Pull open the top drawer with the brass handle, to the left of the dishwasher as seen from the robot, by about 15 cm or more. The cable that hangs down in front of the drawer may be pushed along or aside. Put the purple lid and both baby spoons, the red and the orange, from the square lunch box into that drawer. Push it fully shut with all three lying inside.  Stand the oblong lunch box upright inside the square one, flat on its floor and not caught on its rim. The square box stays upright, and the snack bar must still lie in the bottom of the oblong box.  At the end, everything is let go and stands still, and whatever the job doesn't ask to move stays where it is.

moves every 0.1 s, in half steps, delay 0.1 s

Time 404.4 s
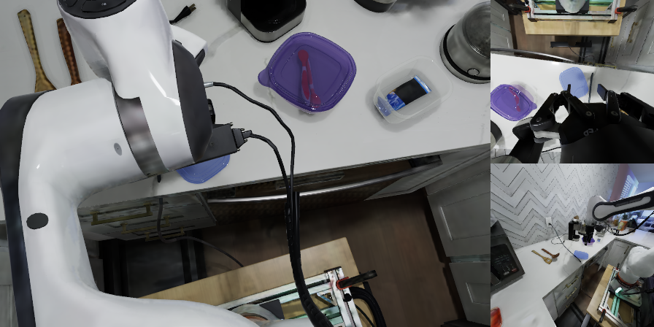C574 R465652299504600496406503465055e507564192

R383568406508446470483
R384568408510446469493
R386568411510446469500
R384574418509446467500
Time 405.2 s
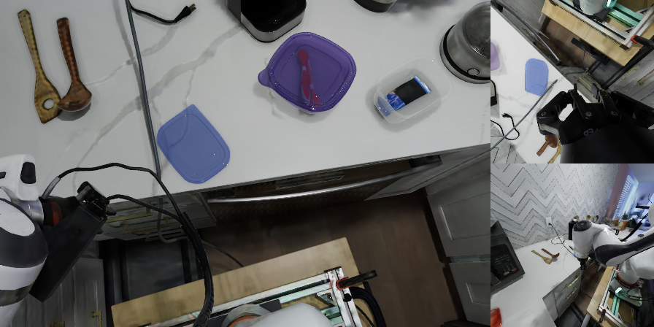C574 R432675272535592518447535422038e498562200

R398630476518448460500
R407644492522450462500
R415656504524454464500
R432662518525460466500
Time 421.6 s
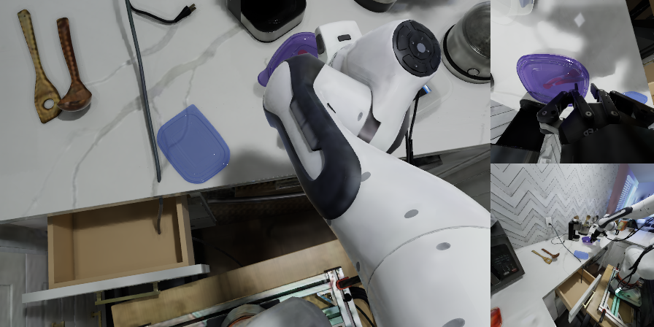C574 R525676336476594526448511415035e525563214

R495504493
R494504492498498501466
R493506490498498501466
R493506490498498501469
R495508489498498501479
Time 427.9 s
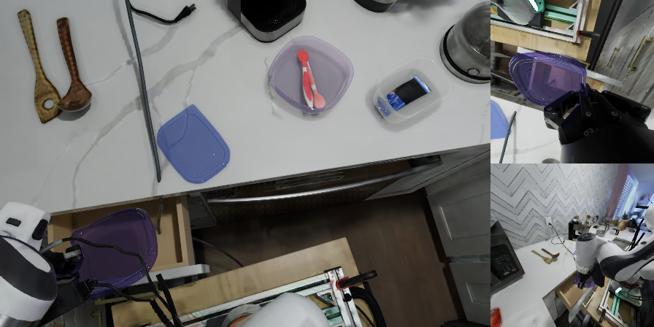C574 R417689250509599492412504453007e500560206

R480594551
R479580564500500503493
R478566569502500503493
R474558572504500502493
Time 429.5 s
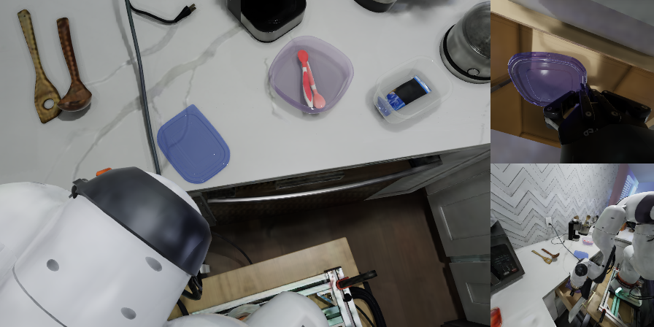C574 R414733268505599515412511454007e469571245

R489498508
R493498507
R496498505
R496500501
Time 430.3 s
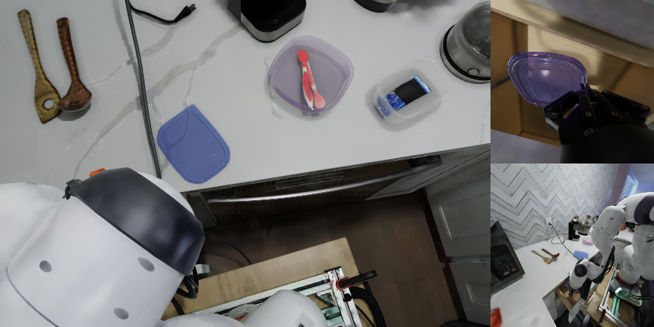C574 R412732269504599516411511455007e468571245

hold
hold
R500500500498500501540
R500500500498500501540
R503500500500500500539
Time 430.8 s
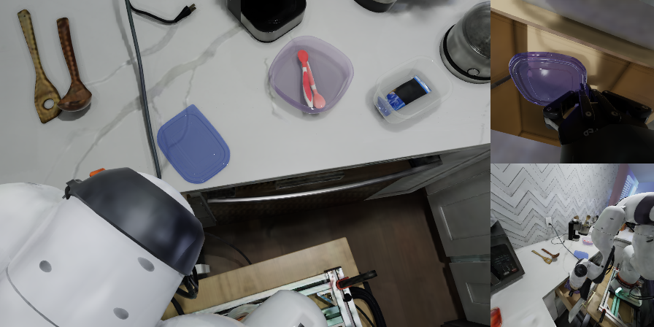C574 R412732269503599516411510455019e468571245

R503502500500500500529
R503502500500500500520
R503500500500500500511
hold
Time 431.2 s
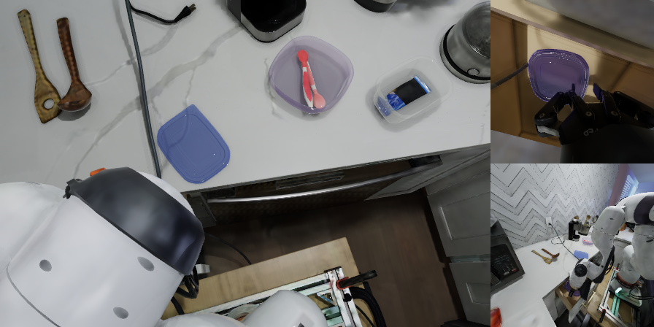C574 R412732269504599516411510455049e468571245

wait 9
R500472497
R501442494
R503398490
R510360490
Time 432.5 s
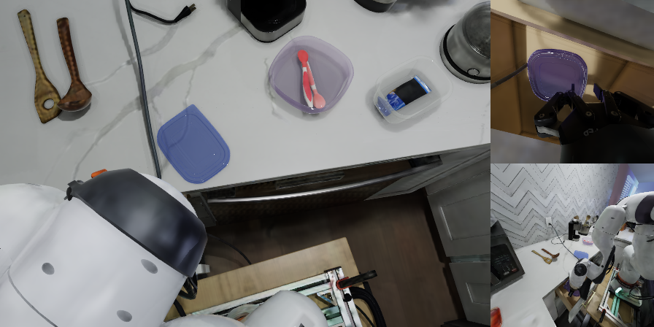C574 R410729269502599514410508456049e471569241

R522332489504496495500
R531320488504496495500
R542316487504496495500
R547316487
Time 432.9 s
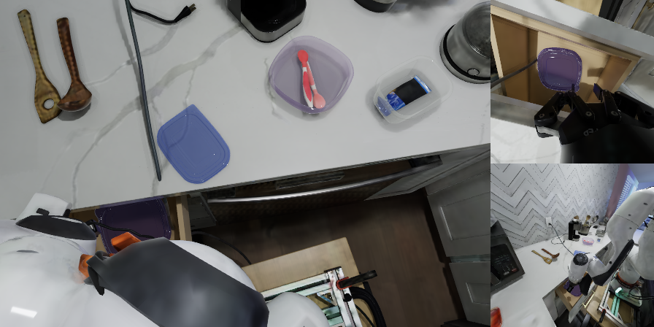C574 R409706269502599514410509457049e486562225

R552316488502498499500
R554318489
R573330507496502501500
R588342521494504502500
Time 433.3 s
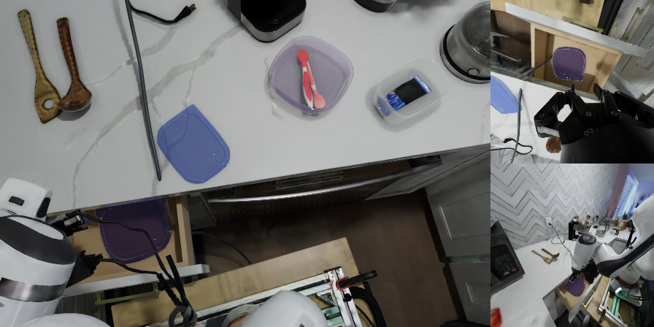C574 R416680272503598517410511459049e504560208

R610382545492506503500
R624420562491506504500
R637456577490506502500
R647482585490506502500
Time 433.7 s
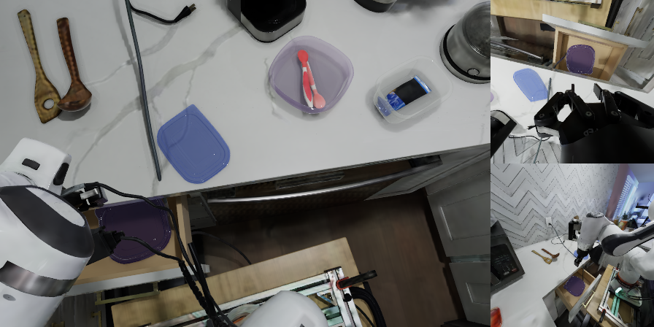C574 R432664283502599516407508464049e517563198

R648492589491506501500
R648494589493506500500
R644492590493504500500
R642490591493504500500
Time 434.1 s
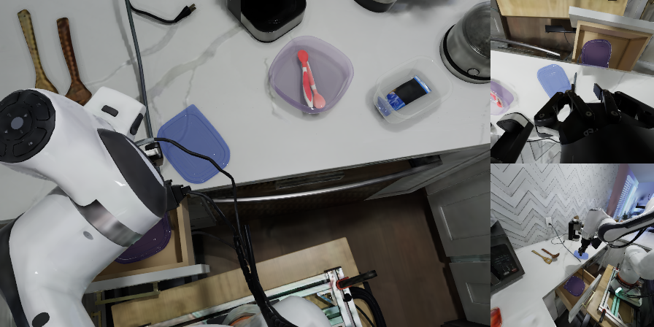C574 R455664298502599513405506470049e520565195

R638488596494504502500
R636486603494506502500
R633488610494506502500
R632492615494506502500
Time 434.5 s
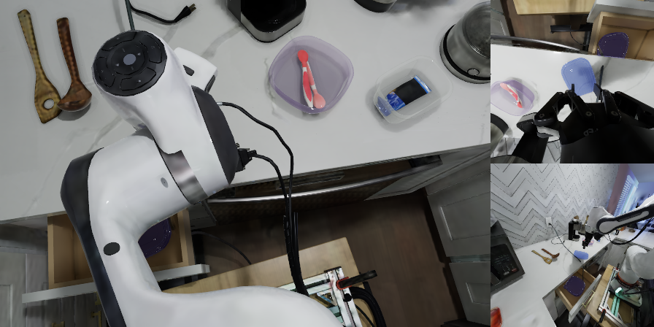C574 R477662312500599512403503476049e519564197

R630494619494506502500
R632496622494506499500
R631502621494504499500
R630510619494504499500
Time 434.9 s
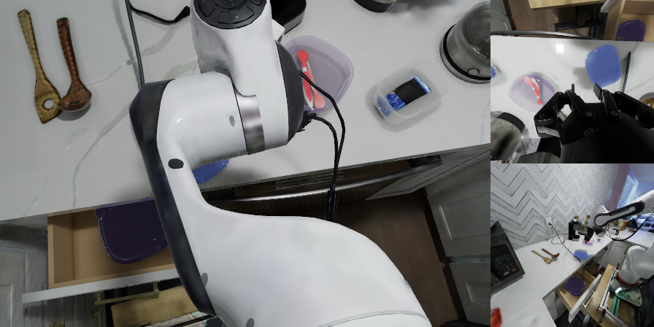C574 R498661327499599512402502482049e516562206

R621524610493502500500
R617536604494502502500
R608550595494500502500
R604558589
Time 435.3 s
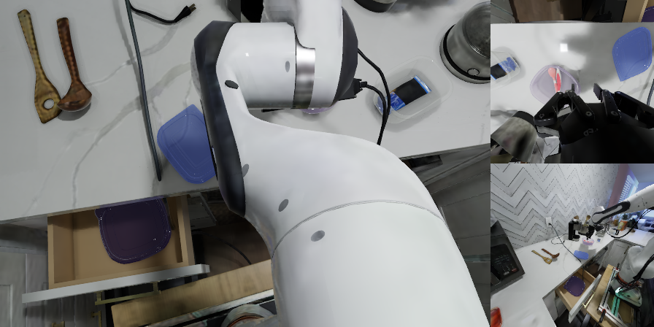C574 R518664340499599510401501485049e512560220

R588560577
R577558568
R546540551
R521524537
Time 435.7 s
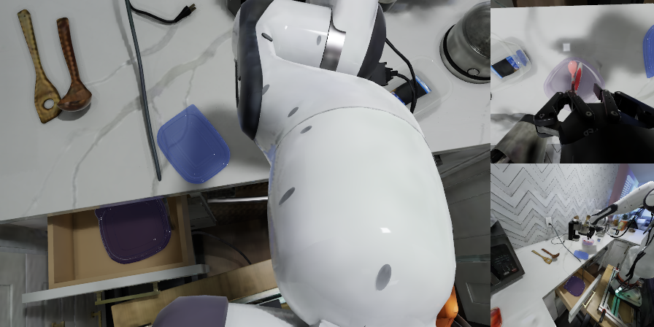C574 R531673348500600509401501486049e507561233

R501508526
R492498520
R489494515501496504500
R489496512501496504500
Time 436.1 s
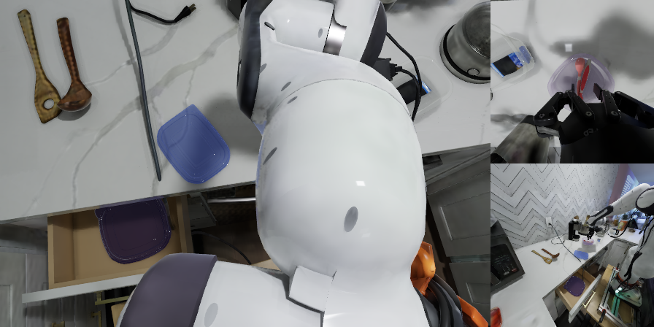C574 R532674350501600508401502486049e506562238

R490498510
R492502506
R494502502
hold
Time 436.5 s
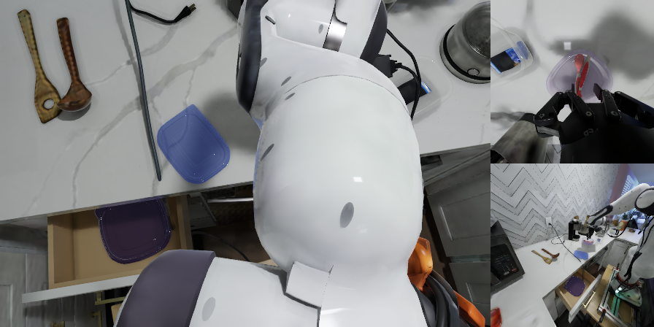C574 R531674351499600509401501484049e505562238

hold
R500498497
R502498496
R502498496
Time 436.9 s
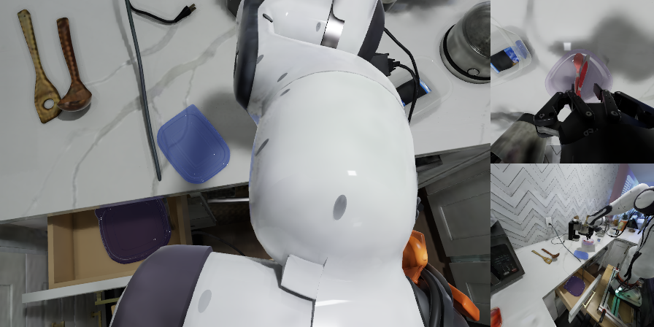C574 R531674351499600508401501484049e505562239

hold
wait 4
R503516498
R509534496
R509552496
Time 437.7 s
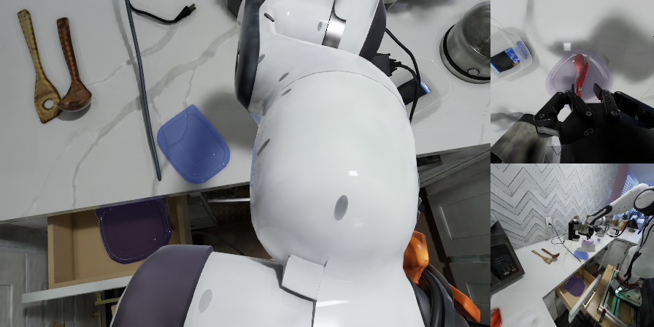C574 R532674351499600508401500484049e505562240

R509566499
R507570503
R505570507
R505552507
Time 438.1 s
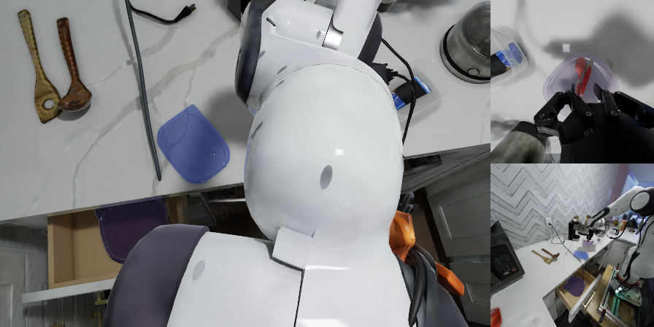C574 R532683350498600507401499484049e503563243

R505534507
R505518507
R505508507506500498500
R505504507506500498500
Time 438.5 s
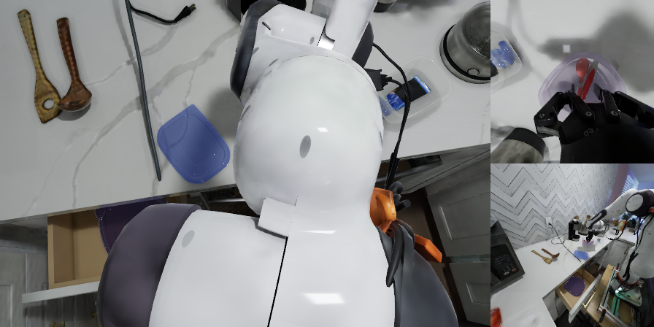C574 R532686351499600507401500484049e502564246

R504504502
R502504499
hold
hold
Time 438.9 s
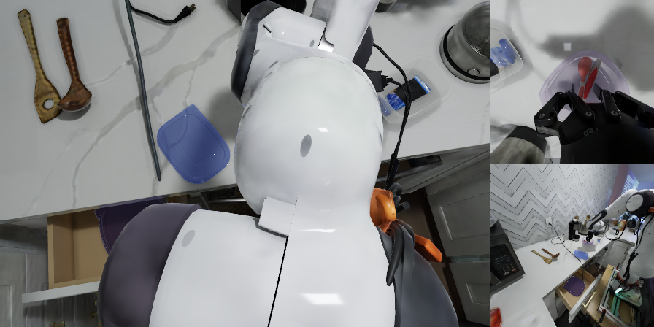C574 R533687351499600508401501484049e502564246

hold
hold
hold
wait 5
R497498500500500500460
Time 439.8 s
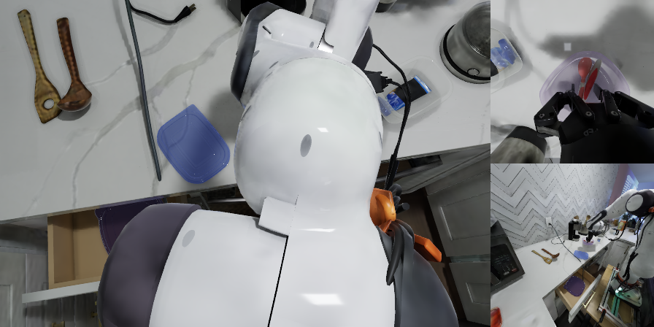C574 R533687351499600508401501484049e502564246

R497498500500500500460
R499500498500500500460
R499500498500500500465
R499500498500500500475
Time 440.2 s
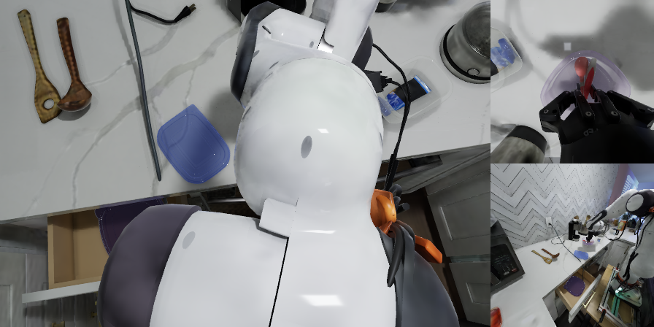C574 R533687351499600509401501484025e502564246

R499500498500500500476
R499500498500500500476
R500500500500500500476
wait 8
R500478500
R500456500
R501430502
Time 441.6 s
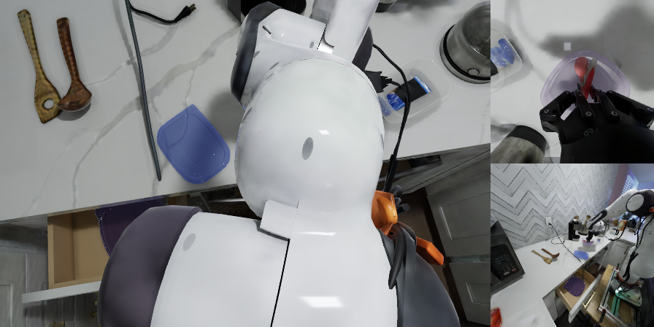C574 R533686351499600509401501484024e503564244

R500408500
R502404499
R502406496
R502436496
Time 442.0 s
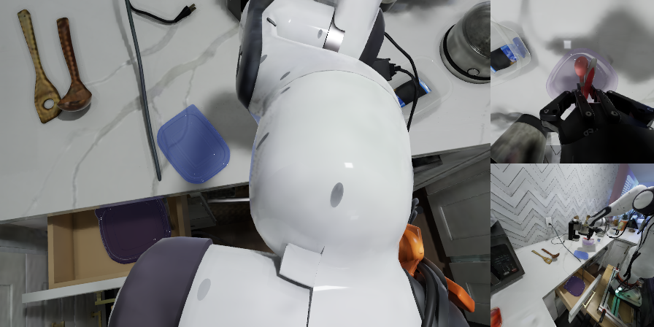C574 R532673352498599511402500482024e505562239

R504464495494504499490
R504486495493504497490
R505496497492504496490
R506500498492504496490
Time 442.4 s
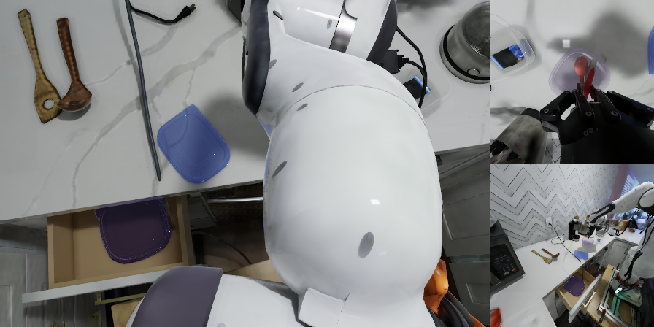C574 R532669351497599511402499482024e507561235

R507498500494504495490
R507498503495502496490
R505500504
R503502505
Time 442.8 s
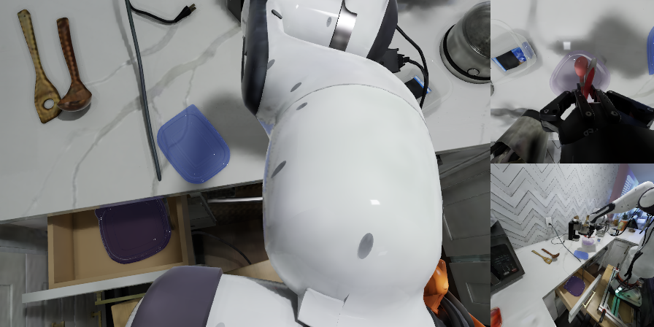C574 R532668351498600509401500484024e506561236

R502504503
R502504503
hold
hold
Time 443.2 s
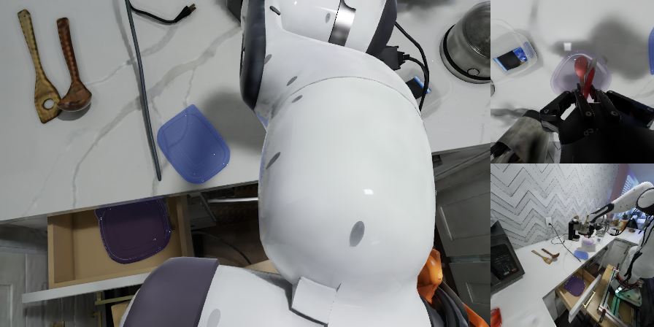C574 R533669351499600508401501484024e506562237

hold
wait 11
R472486488
R448474478500500500490
R406458456498500497490
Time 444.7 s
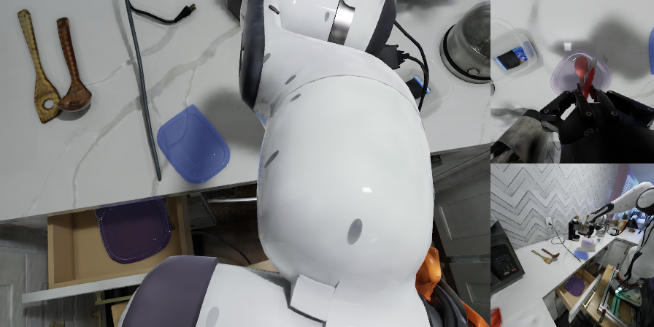C574 R531668351499600508401501483024e506561235

R372448436
R349446418498502497490
R341450406498502497490
R344464397497502495490
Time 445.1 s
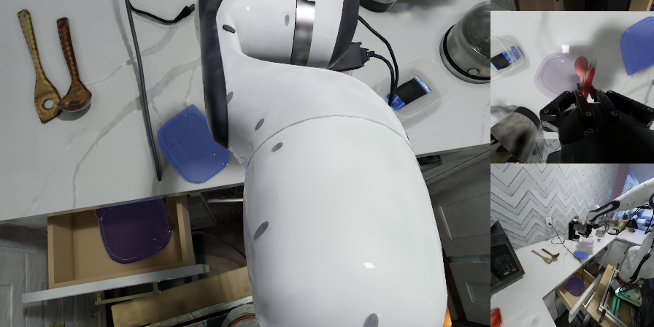C574 R510660344501600506401502483024e508560225

R349476393497502495490
R353490391498502494490
R354500390498504494490
R357506390497504492490
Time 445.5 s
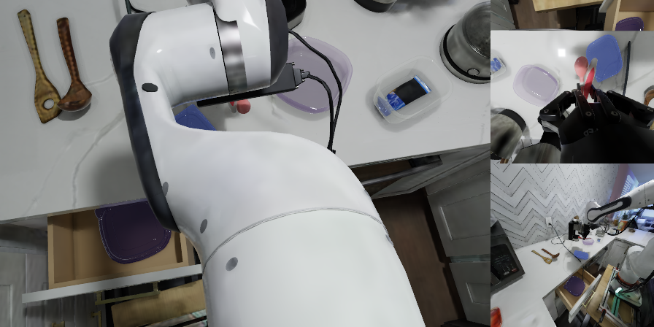C574 R486656329503600504402504483024e510560214

R359510389497502492490
R358510392497502492490
R358510395497504495490
R355510394495504496490
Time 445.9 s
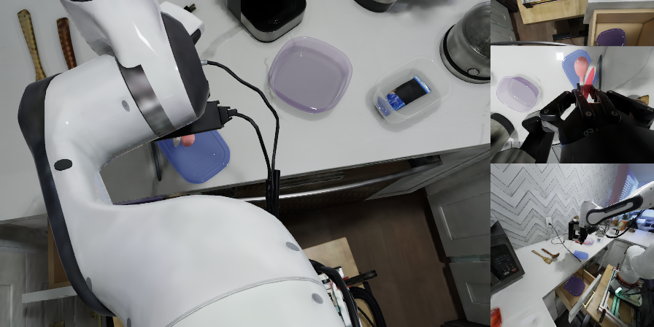C574 R463656314507600503402508483024e510560208

R355510394495504496490
R357512393495504496490
R358512392495504496490
R372518384493504497490
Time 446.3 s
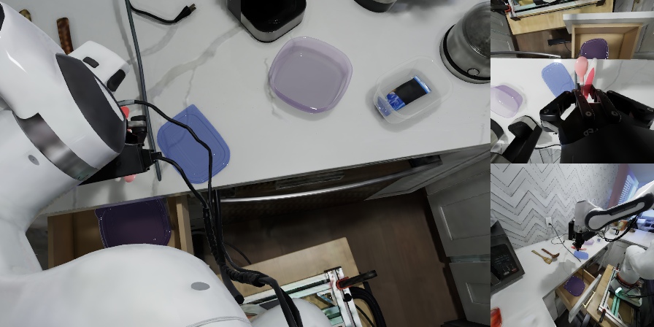C574 R441656298509600502402509483024e509560206

R385522378492504496490
R410528368492504496490
R430532361493504497490
R452544358493504497490
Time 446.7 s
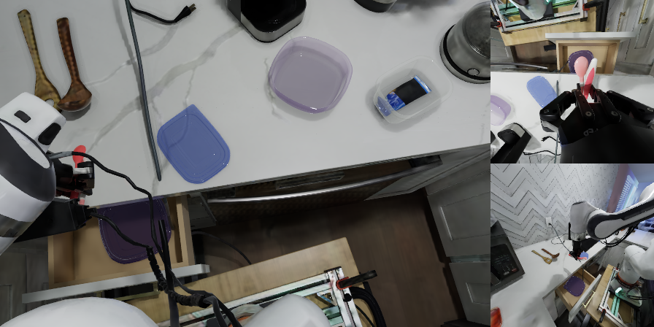C574 R425659279511599500402511482024e508560205

R471554357496506498490
R486576375496506498490
R494598397496506501490
R497620433495504503490
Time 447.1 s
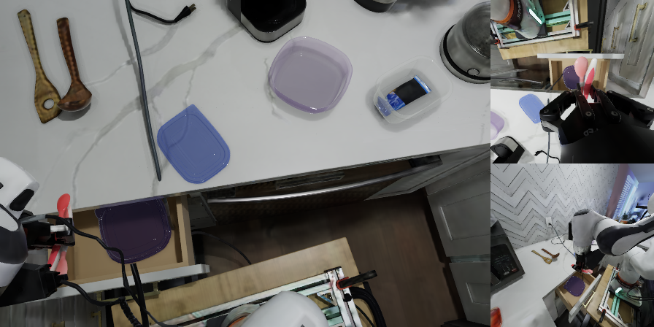C574 R420667259513599497402513482024e508561203

R500634461494504502490
R499640484494506502490
R494642495491506501490
R490634510493506500490
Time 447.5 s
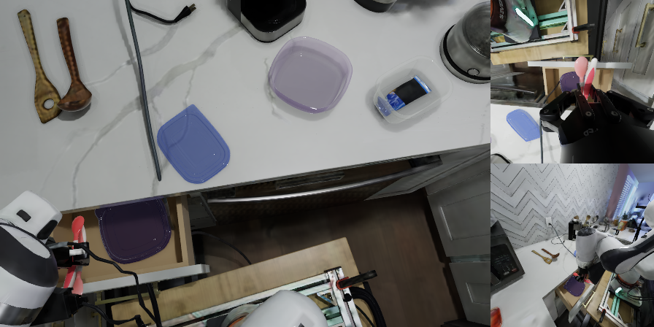C574 R421685255513599496402512482024e504560206

R488622525494504499490
R487604544
R486590556500504500490
R484584560506502501490
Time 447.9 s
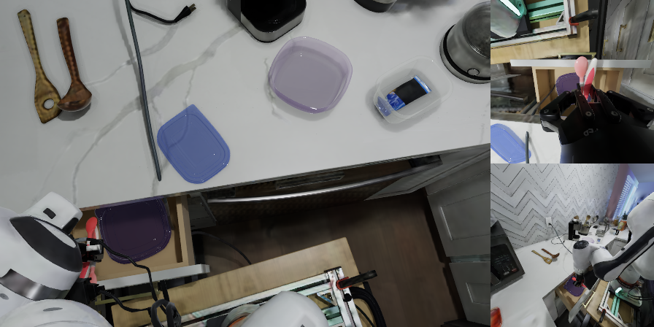C574 R421700259513599494402511483024e494560216

R481580560508502501490
R481584553514502502490
R482590547518500505490
R482596537521500505490
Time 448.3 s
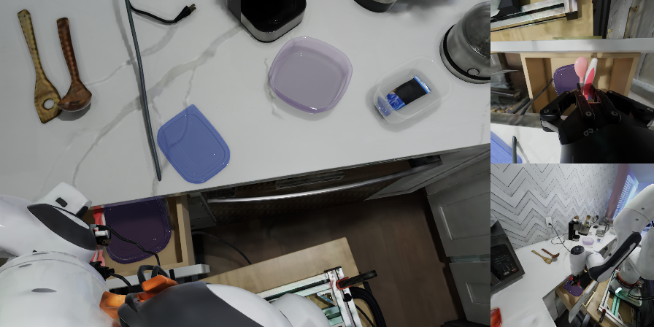C574 R419710268512599502402512483024e485561226

R485602528518500505490
R489604520513502505490
R490604514508502504490
R488600511503504505490
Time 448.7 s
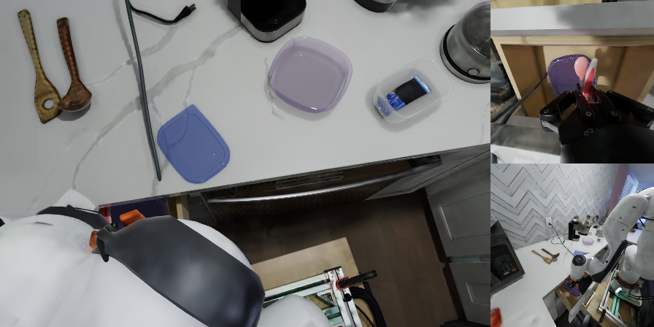C574 R419722273510599513402513483024e477565237

R486598508
R484574501
R485550496
R485530493
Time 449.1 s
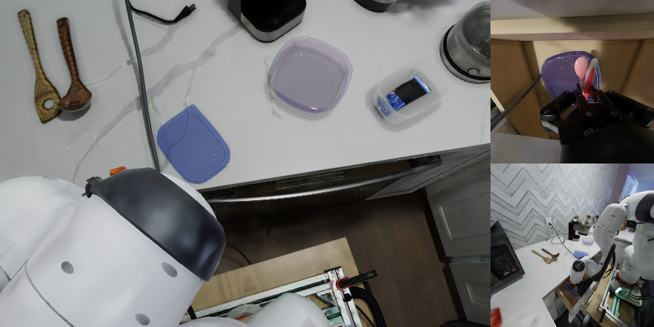C574 R419732274510599514402512484024e471570246

R487516492
R490510492
R493510493
R495510493
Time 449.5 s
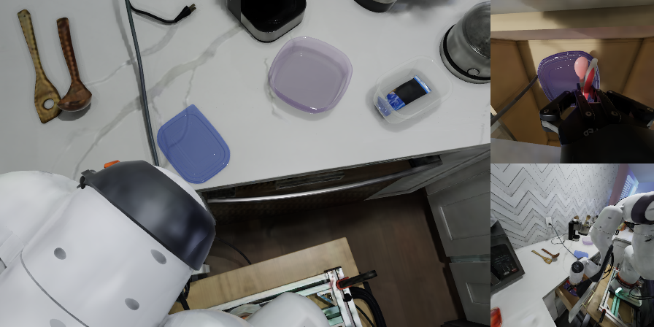C574 R417733274509599514402512485024e469572247

R498510494
R499508496
R499504498
hold
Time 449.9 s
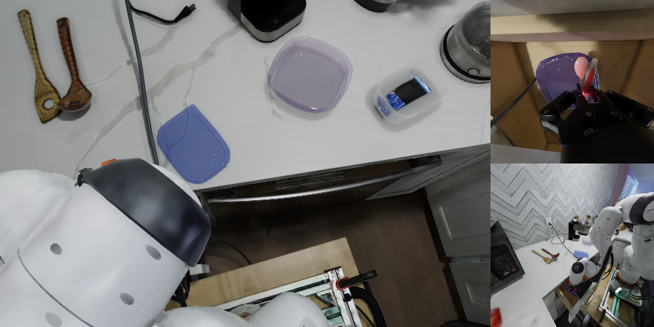C574 R417734273509599513402511485024e468572248

hold
hold
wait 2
R502498499502498499520
R502498499502498499520
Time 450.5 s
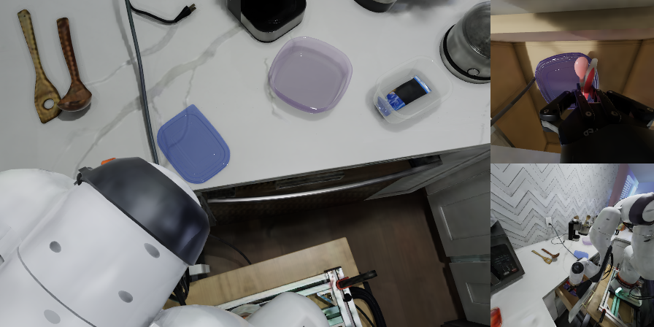C574 R417734273509599513402511485024e468572248

R503498500502500499520
R501498502502500499512
R504498502
R502498503
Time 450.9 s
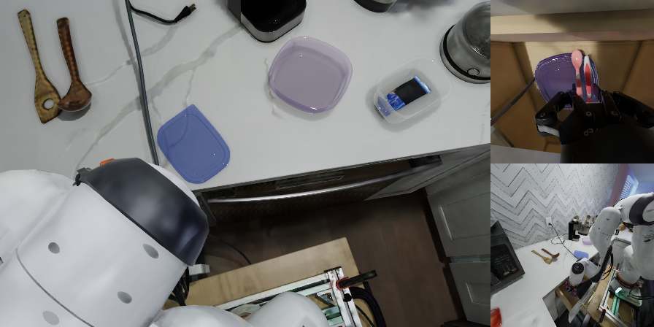C574 R417735273509599513402511484044e468572248

R501498502
R501498502
hold
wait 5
R500468497
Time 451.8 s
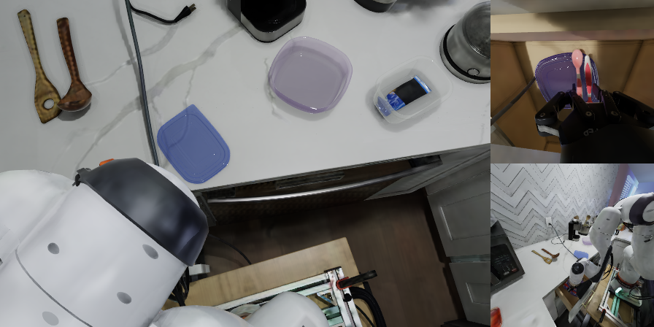C574 R417734273509599514402511484044e468572247

R498440494502500496500
R498394487501500492500
R501360480502498489500
R507336478502496489500
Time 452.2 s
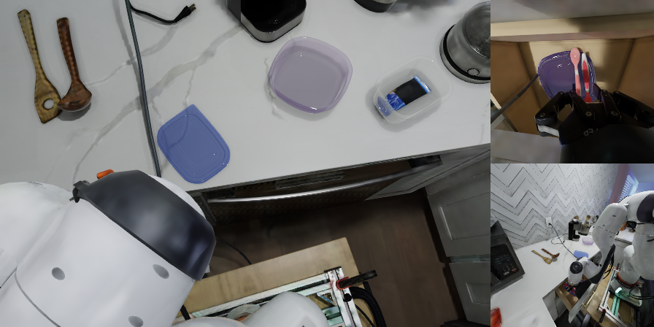C574 R414725273513598515402515486044e473568240

R516328477502496489500
R518336460504496488500
R519348440504496488500
R513388400504494485500
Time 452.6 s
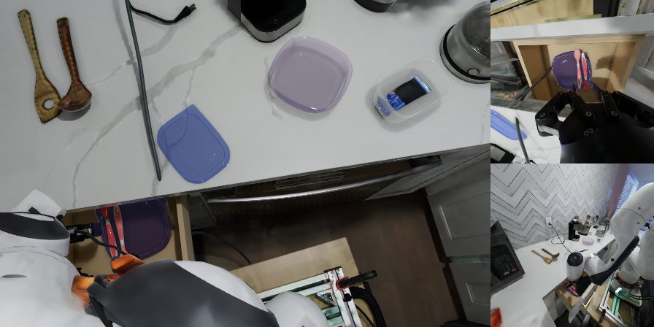C574 R414700270520596518403522487044e486561223

R505422372504494485500
R500460351506494484500
R499486342506498484500
R497514346504498485500
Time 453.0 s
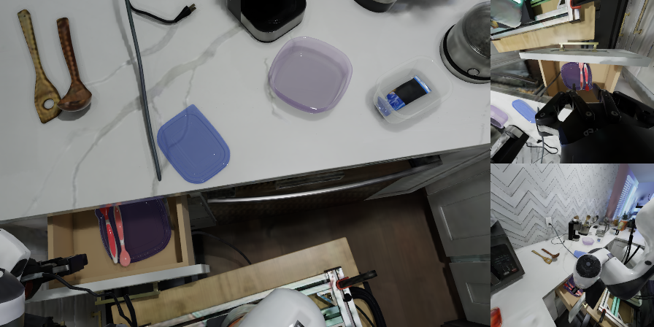C574 R415690250527593525406531485044e493560212

R493532354505500487500
R490564388505500489500
R487594416503500490500
R486618452503498493500
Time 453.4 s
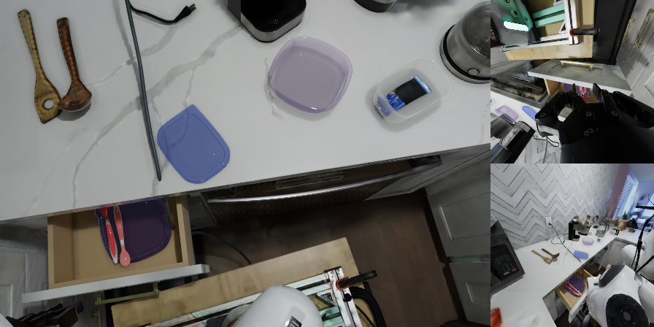C574 R416694232530589533408536486044e490560212

R482632471499498496500
R477624492497498500500
R476610504497498500500
R474576518
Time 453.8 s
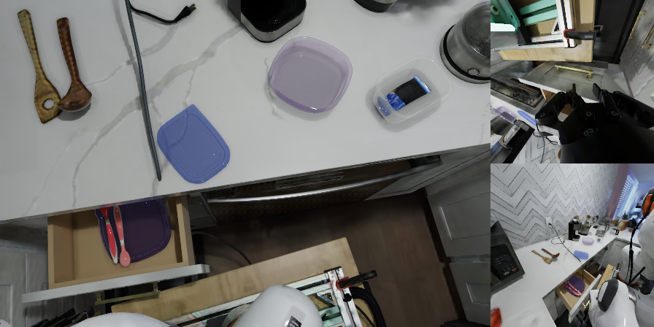C574 R415708232530587540409538486044e477563220

R475552527496500501500
R476532529
R477522530495498503500
R479516544500496503500
